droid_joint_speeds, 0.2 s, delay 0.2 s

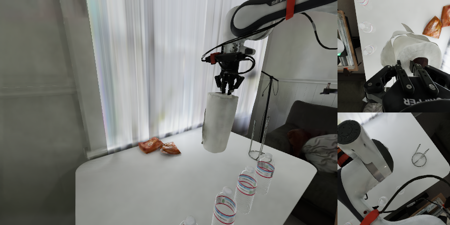R joints -6 -5 9 -103 0 97 94, 533 29 425, -1 0 -100, 100 -1 -1, 27. Camera 172 626 533, 77 -56 -30, -58 -81 1

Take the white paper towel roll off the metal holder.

[0.07, 0.20, 0.03, -0.24, -0.06, 0.41, 0.15, 1.00]
